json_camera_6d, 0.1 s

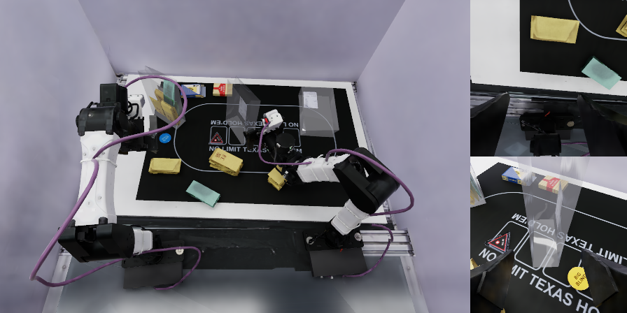R 77 -104 958, -46 -72 52, 89 -40 23, 86. L -286 -22 779, -5 8 100, 100 -6 6, 86. Camera 933, 2 -48 -88
{"right": {"position": [0.077, -0.104, 0.958], "rotation": [-0.039, -0.565, -0.824, 0.888, -0.397, 0.230], "gripper": 0.086}, "left": {"position": [-0.286, -0.022, 0.779], "rotation": [-0.066, -0.995, 0.074, 0.996, -0.062, 0.058], "gripper": 0.086}}

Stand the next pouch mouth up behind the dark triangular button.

{"right": {"position": [0.074, -0.108, 0.951], "rotation": [-0.020, -0.549, -0.835, 0.884, -0.400, 0.242], "gripper": 0.086}, "left": {"position": [-0.286, -0.022, 0.778], "rotation": [-0.066, -0.995, 0.073, 0.996, -0.062, 0.058], "gripper": 0.086}}
